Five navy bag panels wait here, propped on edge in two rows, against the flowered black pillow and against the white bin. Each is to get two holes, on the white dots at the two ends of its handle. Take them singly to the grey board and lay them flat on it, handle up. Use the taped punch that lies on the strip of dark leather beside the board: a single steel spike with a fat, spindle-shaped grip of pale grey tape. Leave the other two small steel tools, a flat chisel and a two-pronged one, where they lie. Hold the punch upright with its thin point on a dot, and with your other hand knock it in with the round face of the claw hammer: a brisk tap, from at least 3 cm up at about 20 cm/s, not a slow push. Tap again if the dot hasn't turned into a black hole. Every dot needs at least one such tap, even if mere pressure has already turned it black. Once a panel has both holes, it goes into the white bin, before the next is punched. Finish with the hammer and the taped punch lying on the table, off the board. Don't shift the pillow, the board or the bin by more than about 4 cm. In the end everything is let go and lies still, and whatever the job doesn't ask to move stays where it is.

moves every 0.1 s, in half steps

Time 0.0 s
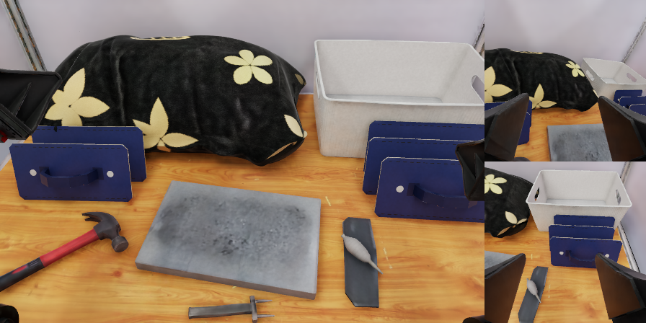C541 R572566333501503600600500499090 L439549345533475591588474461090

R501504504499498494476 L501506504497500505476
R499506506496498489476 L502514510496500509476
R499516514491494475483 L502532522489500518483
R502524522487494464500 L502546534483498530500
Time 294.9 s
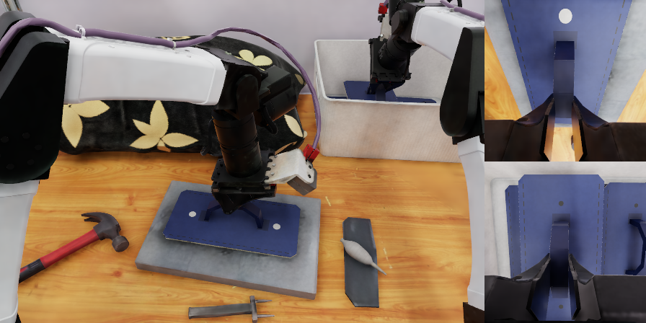C541 R578614443505575566600500491020 L494623358515599496481499402020

R505504505
R502504502
R502504500
R500504498
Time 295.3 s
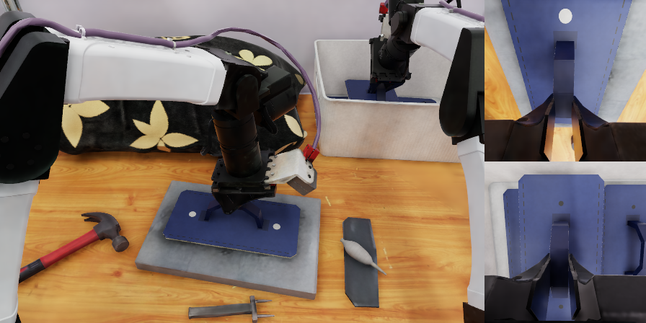C541 R579614444507574567600500490020 L494623358515599496481499402020

R500504498
R500504498
R500504498
R500504498
R500504498
R500504498
R500504498
R500504498
R500504498
hold
R500504498
R500504498
R500504498
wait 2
R500502498498498500540 L500498500500498500540
R500502498498498500540 L500498500500498500540
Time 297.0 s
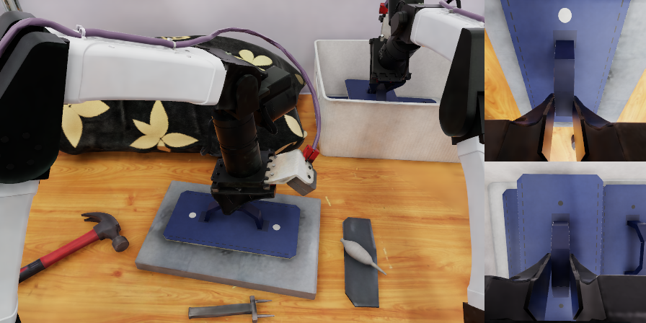C541 R579615444507575566599500490039 L494623358515599496481499402039

R500502498498498500540 L502498502500498500540
R498490498502498500510 L507498505502498498510
R498478500504498499506 L507498507501498496506
R498476502 L507498507
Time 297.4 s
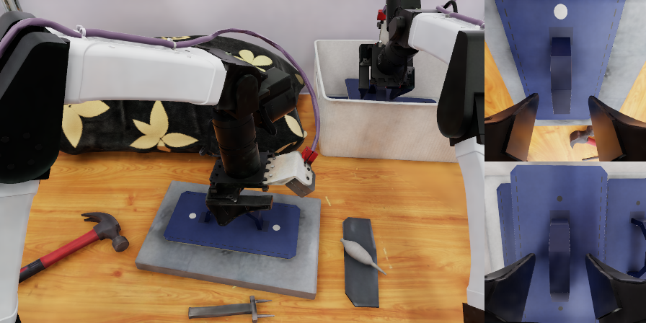C541 R579617443507576565599499490065 L493623358514599495481498402065

R498476502 L509498506
R498476502 L509498502
R498476502 L507498503
R499466492 L507492503
R497454484 L507484503
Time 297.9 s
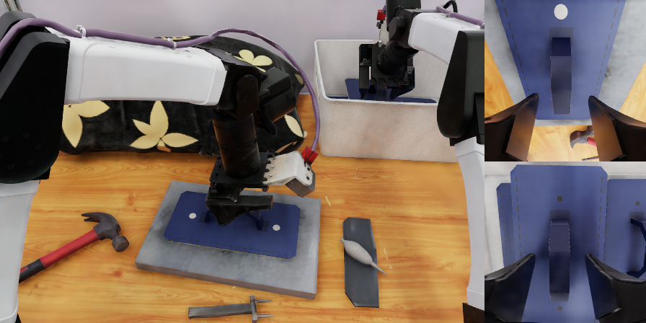C541 R579617443507576565600499490065 L493623358514599495481498402065

R495432464 L507472503
R493414450 L505458503
R492414447 L505452503
R487416443500498500500 L496450499501496496500
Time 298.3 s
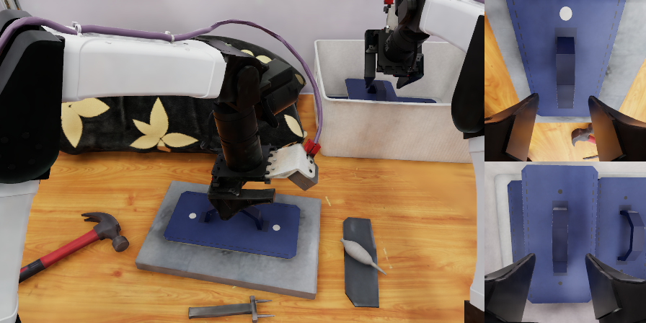C541 R578605438507574567600499491065 L494620358515599496481499402065

R484432434 L485448495501494496500
R484460438492496499500 L485448495501494496500
R481472430487494498500 L473446497504490489500
R477472429487492498500 L463444499505484485500
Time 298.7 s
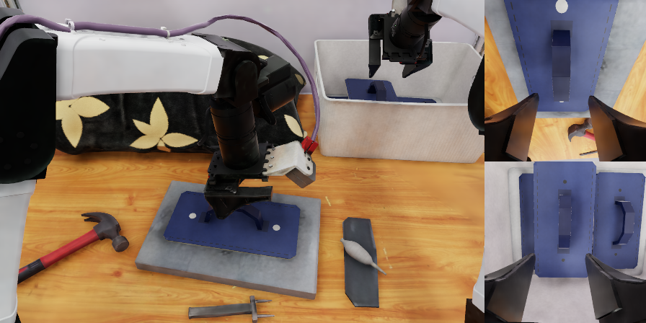C541 R576596431506574567600499492065 L493618358514599495482497402065

R472474418483490497500 L449452499507478482500
R467468412483490497500 L443464498507476480500
R467464412485488497500 L447478500506476479500
R469470410483488495500 L451484499508476478500
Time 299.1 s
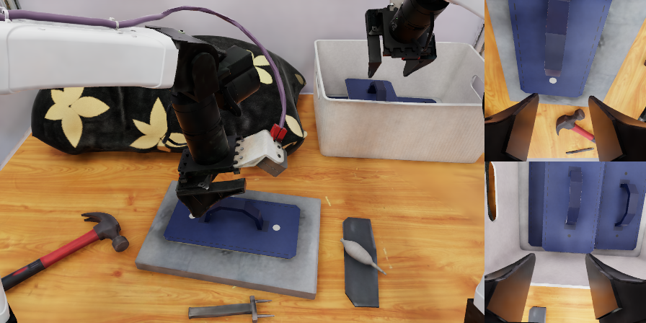C541 R571589419503578563600497499065 L481615356519598498495499400065

R471486408479486494500 L456486502508476476500
R473502407476484492500 L458484504510476476500
R474524403470482491500 L458482504510476476500
R473536401468480490500 L456484504512476475500
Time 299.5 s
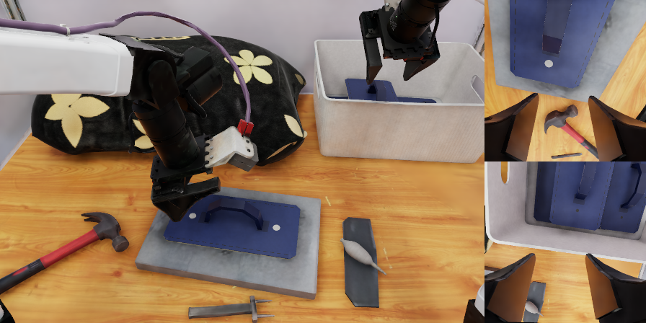C541 R566587406501583556600494508065 L472616355525597503508501400065

R474540403468478490500 L456484504510476476500
R474540403468476490500 L456486504510476476500
R474538403468474490500 L458486506510476476500
R474536403470474489500 L458488504510476476500
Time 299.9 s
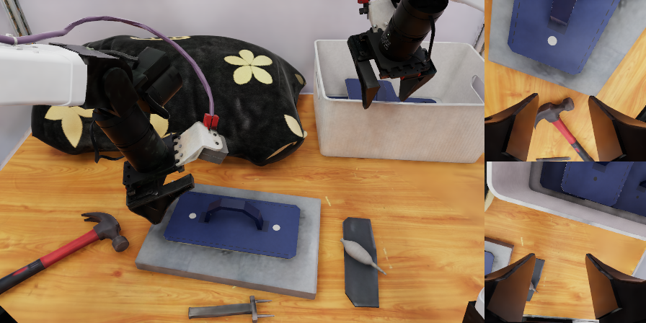C541 R561591394499590544597491521065 L463616355531595509521502402065

R473538401468474490500 L458488502510478478500
R473538401468474490500 L458488504510478478500
R475538401468476490500 L456490504510478478500
R477538400468476490500 L456492502510478478500
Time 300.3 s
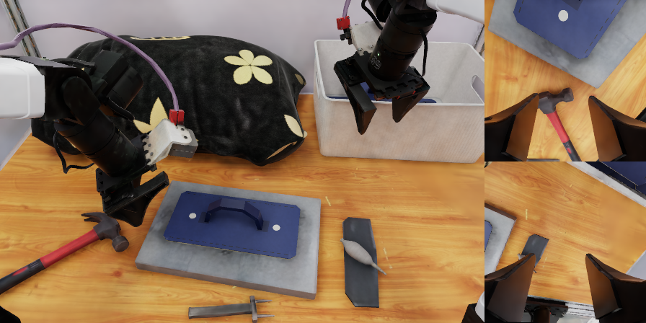C541 R556596381498595532593490535065 L454616354536592515534502406065

R479538398468476490500 L456492502510478478500
R479536400468476490500 L458492502510480478500
R479536398466476490500 L458490504512480477500
R479536398465476488500 L458492502512482479500
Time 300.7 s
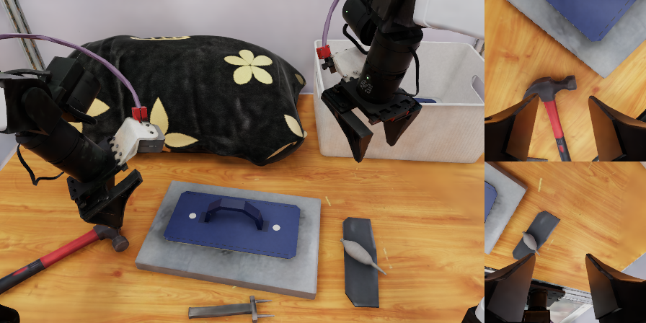C541 R551600368498598520587492548065 L445617353540589522548501412065

R481540400465478488500 L458496502510484480500
R484544401465478488500 L460498503511488482500
R489554410470482489500 L460506503511490484500
R493564420472484489500 L462512503512494486500
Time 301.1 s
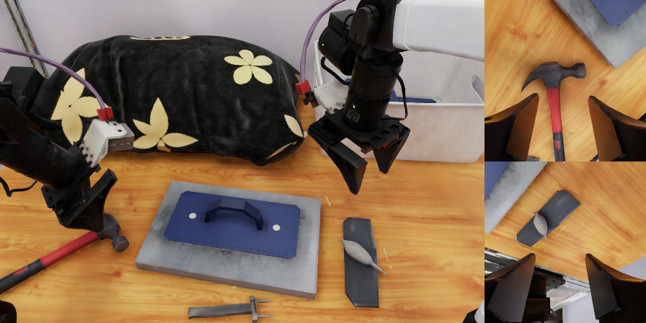C541 R548606356501600507581495559065 L436619353542586528558498418065

R497570431474486491500 L466514502514496485500
R496568448480488493500 L471512505514498487500
R495558464485490497500 L481508508514502489500
R495554472489492498500 L489502508515504491500
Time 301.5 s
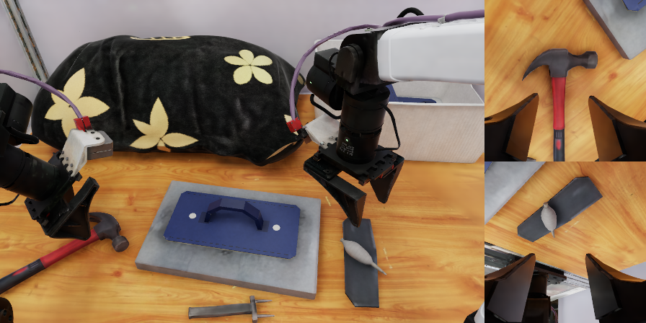C541 R547614349505600499576497564065 L430622352544584531562496422065

R494548477489494498500 L494500509513506494500
R496546476489496496500 L495500507511504494500
R498540476487496496500 L497500507511504494500
R500538476487496496500 L499500504509504494500
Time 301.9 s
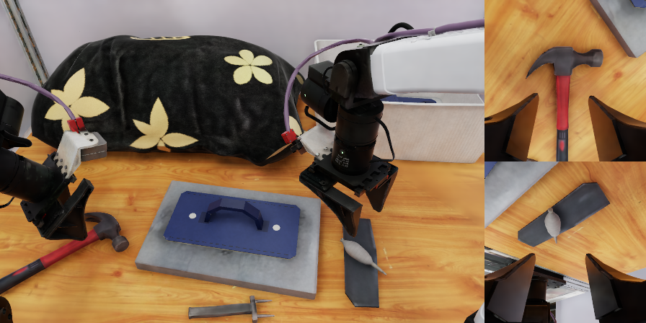C541 R546618347505600499574497567065 L429623352545583533563497422065

R502536475485498497500 L501500504509504494500
R503538475485498495500 L499498504509504494500
R503538475485498495500 L499500504507504495500
R503540473483498495500 L499500504507504495500
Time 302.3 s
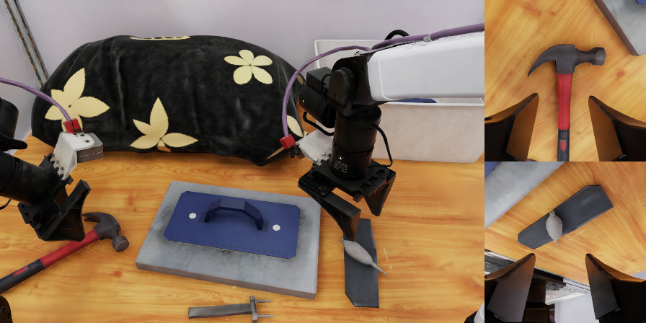C541 R546620347505600499574497568065 L427623352545582534563497422065

R503536473485498495500 L503500504507504497500
R504530477485498495500 L505500503506504497500
R504526477485498497500 L505500503505504495500
R506524479485500497500 L505498503506504497500
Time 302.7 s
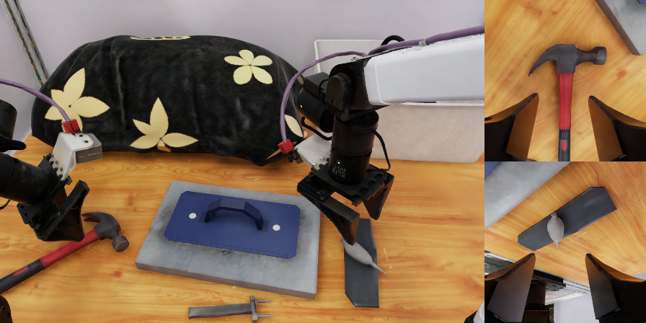C541 R545621346505600498573497568065 L427623353545582534563498422065

R506524479485500495500 L505498503506504497500
R506524477485500495500 L504500501506504497500
R506520479487500496500 L504500501
R503512483491500498500
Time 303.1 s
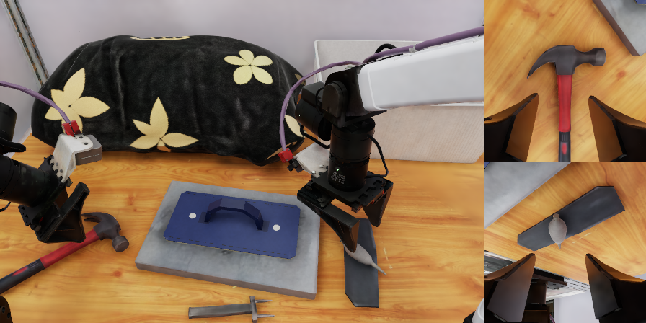C541 R546624344507600493573499569065 L428624352547581535562498421065

R501502492 L501496504
L500494502
L500496500
hold
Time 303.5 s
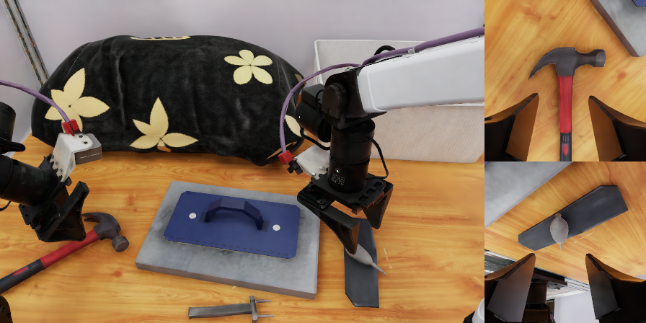C541 R546625344507599493573500569065 L428623353548580536561499421065

hold
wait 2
R500504500503502504500 L498506500
R500508500505500505500 L496512501498496500500
R500522500510500510500 L494528503
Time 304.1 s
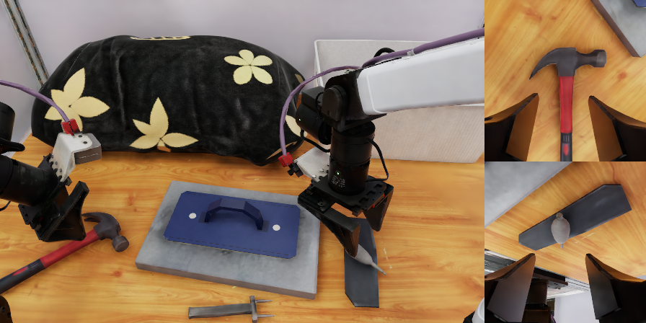C541 R546626342507599491573501569065 L428624353547580536561499421065

R500530502515500514500 L494540503498494500500
R498522509517498515500 L495538505
R491516518519498515500 L497534505
R490512524519500513500 L496526509
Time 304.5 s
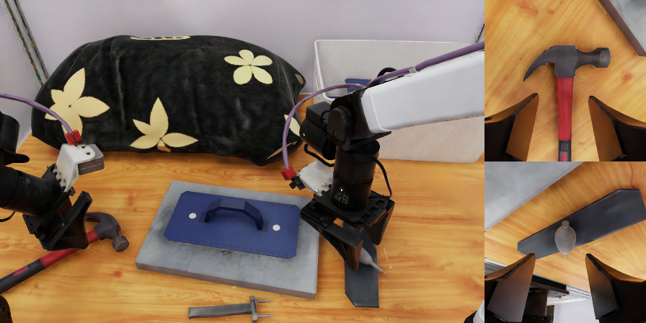C541 R547631340504600493572502570065 L428628352547580536562499421065

R492514522516500509500 L497526505
R495512517514500508500 L496526503
R497510517514500508500 L498524502
R497510515511500506500 L498524500
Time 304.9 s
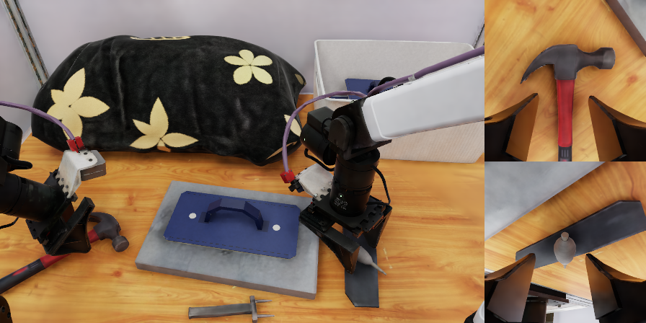C541 R546634341502600496572501570065 L428631352547580537562500422065

R496512513509500506500 L500524500
R496508513509500506500 L502520498
R496504513509500504500 L500514500
R498500511507500505500 L500510500
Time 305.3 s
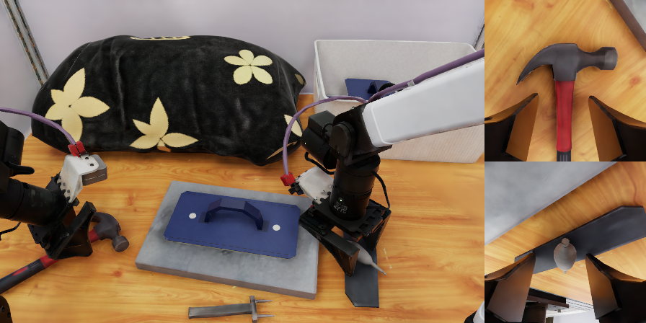C541 R546636341501600497572501570065 L428634352547580538563500422065

R498498513507500505500 L498508500
R500496510507500503500 L500508498496496501500
R499496508507500503500 L500508498496496501500
R499496508 L500508498496496501500
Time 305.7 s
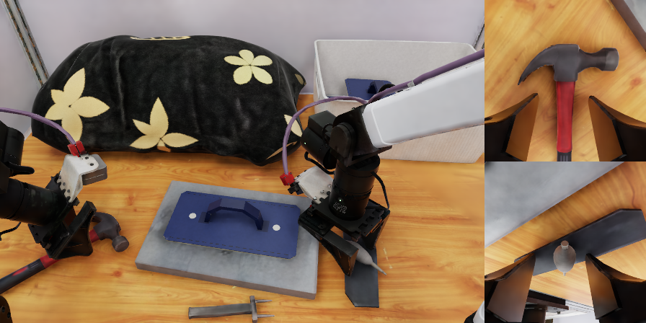C541 R546636341501600498571501570065 L428634352547580538563500422065

R499496506 L500508498
R499494506 L498506498
R501494506 L496504499
R503496504 L496502501
